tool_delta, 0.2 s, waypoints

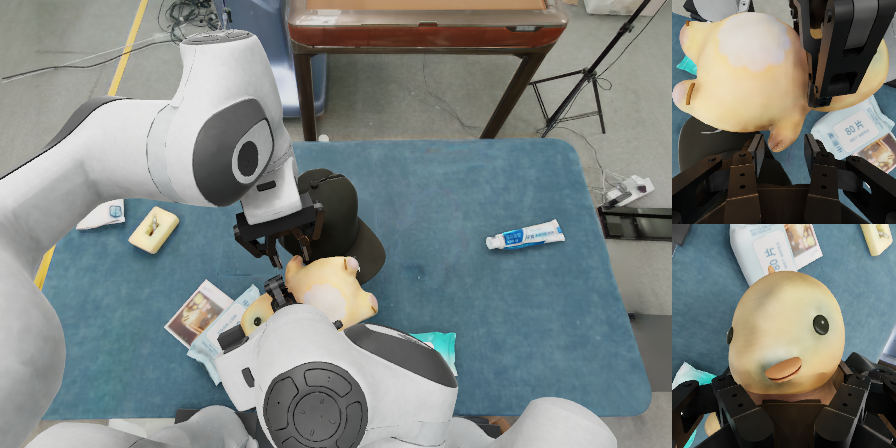R -78 575 96, -19 92 36, -42 -40 82, 72. L -79 549 186, 11 93 -35, -95 -1 -32, 37. Camera 862, -1 92 40, 100 1 0

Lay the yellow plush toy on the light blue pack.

R500500500500500502461 L502500506500500500496
